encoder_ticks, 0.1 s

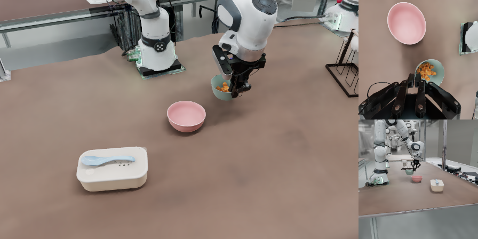R joints 10 7 8 -136 5 128 109, 405 148 103, -26 2 -97, -96 7 26, 3. Camera 1192 -369 791, -69 28 -66, 37 93 0
2158,2127,2135,499,2105,3508,3285,3

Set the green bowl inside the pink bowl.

2112,2100,2097,528,2036,3433,3097,0
